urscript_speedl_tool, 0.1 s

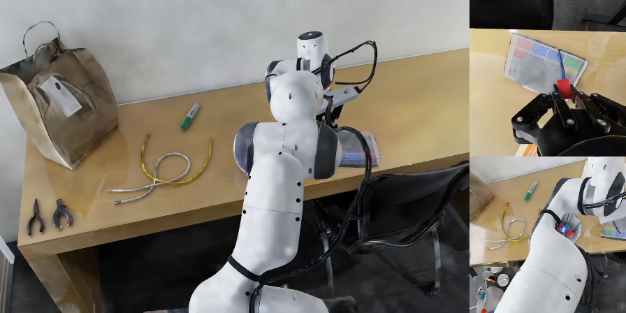R 286 1013 1069, 25 96 -9, -92 21 -32, 28. Camera 1101, -1 73 68, 100 1 0

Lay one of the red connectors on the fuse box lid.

speedl(in_tool([0.000, 0.000, 0.000, 0.00, 0.00, 0.00]), a=5)
rq_move(254)
